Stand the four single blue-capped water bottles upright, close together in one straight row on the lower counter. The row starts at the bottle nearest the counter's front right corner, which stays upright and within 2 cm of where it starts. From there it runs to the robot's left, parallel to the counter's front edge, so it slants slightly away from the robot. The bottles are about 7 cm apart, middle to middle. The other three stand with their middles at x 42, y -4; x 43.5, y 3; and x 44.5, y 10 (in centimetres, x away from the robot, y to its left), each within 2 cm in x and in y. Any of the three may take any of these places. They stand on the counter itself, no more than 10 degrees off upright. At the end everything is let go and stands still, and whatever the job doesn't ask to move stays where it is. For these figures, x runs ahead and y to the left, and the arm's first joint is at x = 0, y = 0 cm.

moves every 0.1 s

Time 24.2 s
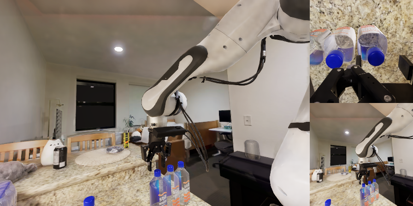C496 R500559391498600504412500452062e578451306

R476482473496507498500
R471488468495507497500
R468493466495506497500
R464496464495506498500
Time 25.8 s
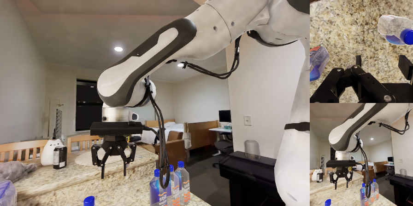C496 R464552360496600503403497475062e571451308

R469512477496504496500
R479511485496503496500
R482512489497502496500
R485512491497502496500
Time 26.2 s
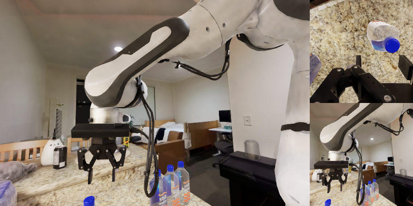C496 R458553355496600502402497479062e568451311

R485512491498502496500
R486512491498501496500
R487511492498501496500
R488511493498501496500
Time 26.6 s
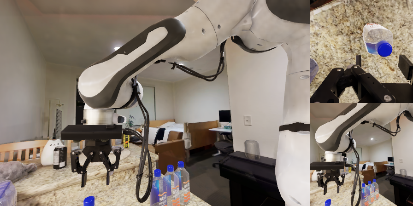C496 R454554352497600502402497481062e565452313

R489511494498501496500
R489512494498501496500
R491511495498500496500
R493511496498500497500
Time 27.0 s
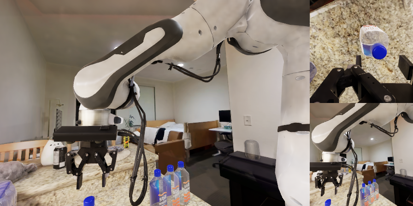C496 R452554351497600501401497483062e564452314

R495510498498500497500
R497510499498499497500
R497510499499499497500
R497510499499499497500
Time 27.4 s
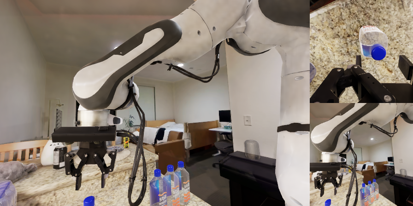C496 R452555350498600501401498483062e563452315

R497509499499499497500
R498506500
R499503501
hold
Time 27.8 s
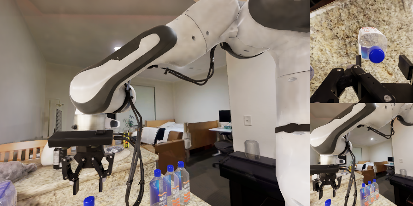C496 R450557350499600500402499482062e561452318

R503498501
R504497500
R503497499
R503498500
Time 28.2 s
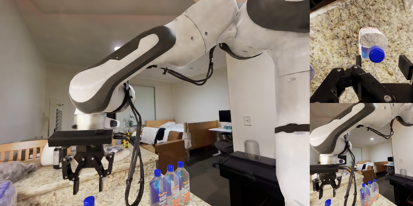C496 R450557350500600500402500482062e561453318

R503498500
R503499500
R503499500
R502499500
R502499500
R502500500
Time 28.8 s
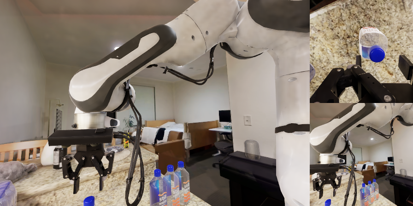C496 R450557350500600500402500482062e561452318

R502501500
R502502500
R502502500
R502502500
hold
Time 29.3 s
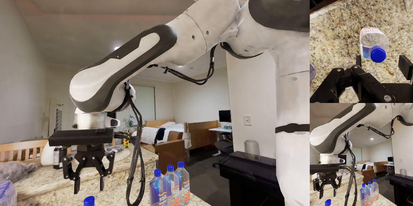C496 R451557350500600500402500482062e561452318

hold
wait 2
R496512500
R494525500
R493524501
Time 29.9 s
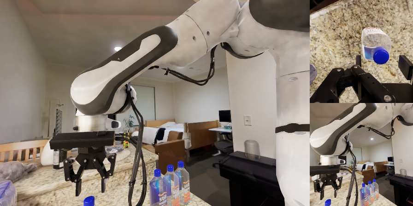C496 R452559350501600501402501483062e561452318

R492526500
R491524500
R490520499499500501492
R490516499499500501492
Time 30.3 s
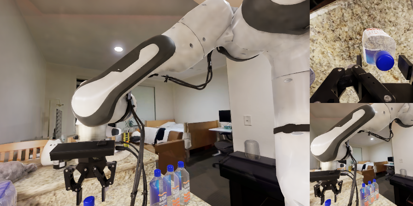C496 R452565351501600500402501483057e559453320

R490512499499500502482
R490510499500500502488
R491508499500500502462
R492507499500500501472
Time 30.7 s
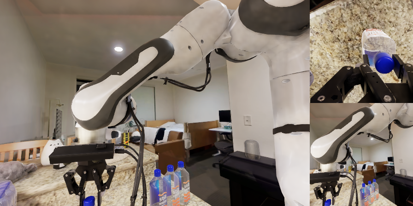C496 R452566351501600500401501483042e558453321

R492506499500500501460
R492505500500500501469
R492499500500500501471
R492494500500500501471
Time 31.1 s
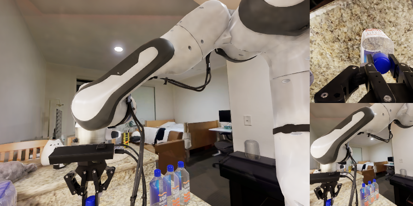C496 R452566351501600500401501483029e558453321

R492485500500500501471
R492476500
R494478499
R497483498
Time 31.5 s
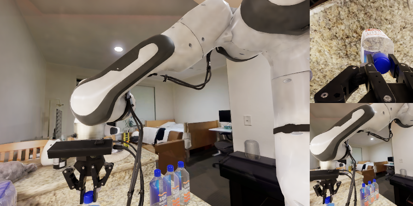C496 R450563351499600502401500483029e559453320

R499489497
R499493497
R499494496
R499494496
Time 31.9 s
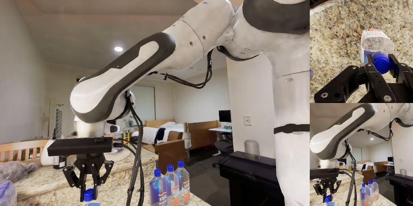C496 R450561351500600502401500483029e559453320

R498495497
R498496497
R498498497
R499500497
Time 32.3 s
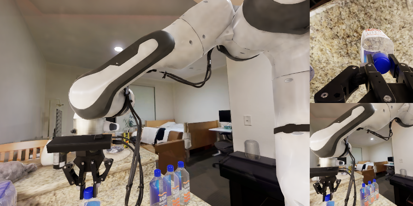C496 R450560351500600501401501483029e559453319

R499501498
R499501499
R499501499
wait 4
R508501508499495500490
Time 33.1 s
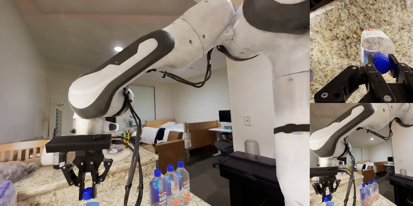C496 R450560350500600500401500483029e559453319

R517501515499491500490
R528501525500488500490
R538501532501487501490
R538499528502489501490
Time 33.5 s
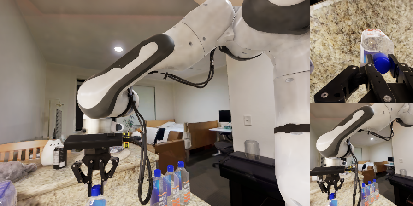C496 R455561356501600498404500473029e561453319

R541498528502490501490
R542497528503489501490
R543497528503489501490
R545498530503489501490
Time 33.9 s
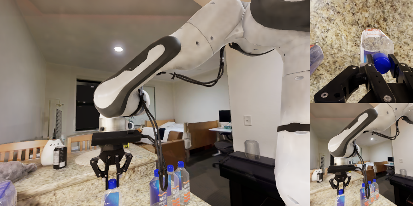C496 R464561364501600498407500463029e565452316

R547498531502489501490
R545499530502489501490
R544502528502490501490
R540504525502490501490
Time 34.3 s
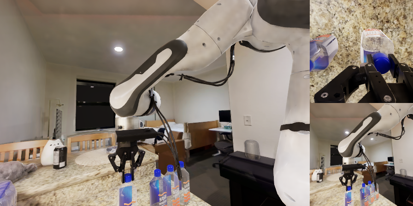C496 R475561373501600498411500454029e569451314

R536505521502491502490
R531505518502493502490
R524503514503495502490
R519504512503496503490
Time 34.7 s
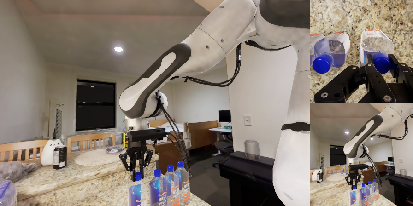C496 R483563378502600497415500448029e571451313

R516504511503496503490
R514505511503497503490
R513505511503497503490
R513504511504498503490
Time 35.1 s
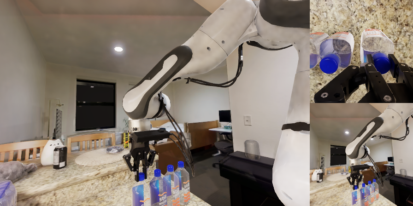C496 R486564380502600497416500446029e571451313

R512504510504498503490
R513504510504498503490
R511503509504498503490
R509502508503498502490
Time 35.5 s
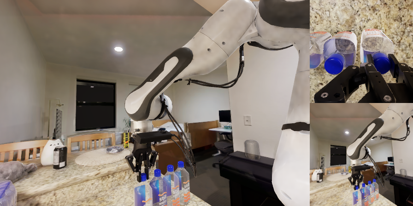C496 R487565381502600497416500445029e571451313

R507501506503499502490
R506500506503499502490
R506500505503499502490
R506500505503499502490
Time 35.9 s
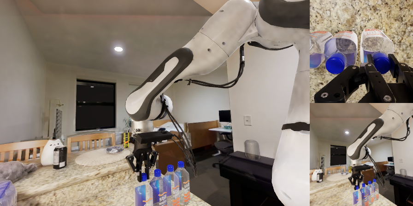C496 R488565382502600497417500445029e572451313

R506500505503499502490
R505500503503500502490
R503499501
hold
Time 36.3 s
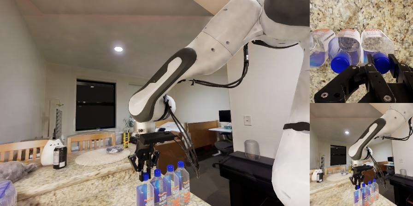C496 R489565383500600500417500444029e573451312

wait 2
R498501500
R498501500
R498501500
R498501500
R498501500
R498501500
R498504500
R498507500
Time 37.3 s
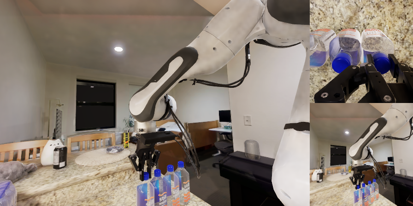C496 R489565383499600501417500445029e573451311

R498508500
R498508499
R498505499499500499529
R498502499500500499529
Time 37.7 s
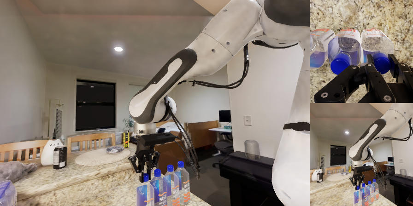C496 R489566383499600500417500445033e573451312

R499499499500500499533
R499497499500500499526
R499485499500500499516
R499473499500500499506
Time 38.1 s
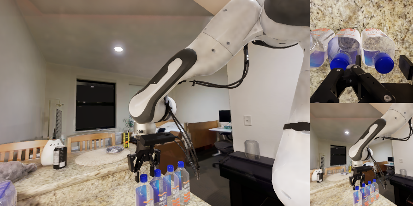C496 R489566383499600501417500444063e573451311

R500454499500500499525
R502439498499500499526
R504435497499500499526
R505438497498500499521
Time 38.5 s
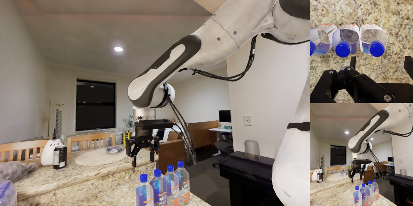C496 R488553384499600502417500444077e576451308

R505458496498500498511
R504476496497500498500
R503490496497500498500
R503496497497500498500
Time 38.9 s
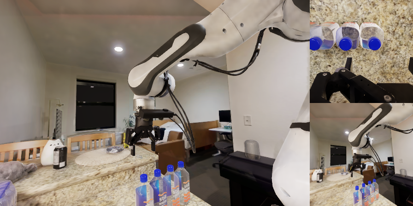C496 R488543383498600503417500444088e578451305

R503497497497500498500
R503497497497500498500
R502496498
R500497499
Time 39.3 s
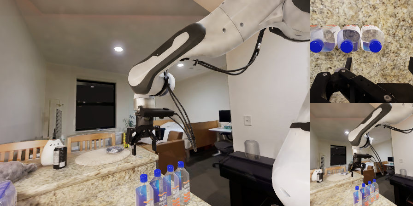C496 R489543383500600501417500444088e578451305

hold
hold
hold
hold
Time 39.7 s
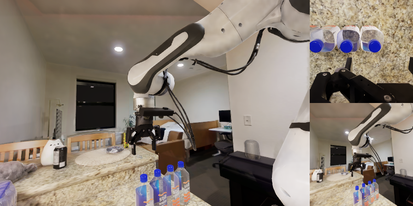C496 R489543383500600500417500444088e578451305

hold
hold
hold
hold
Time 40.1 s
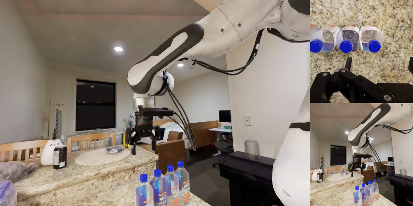C496 R489543383500600500417500444088e578451305

hold
hold
hold
hold
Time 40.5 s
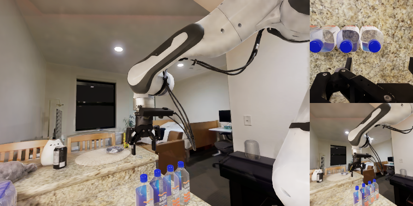C496 R489543383500600500417500444088e578451305

hold
hold
hold
hold
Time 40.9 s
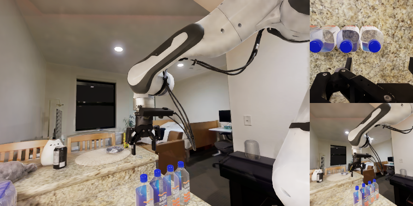C496 R489543383500600500417500444088e578451305

done
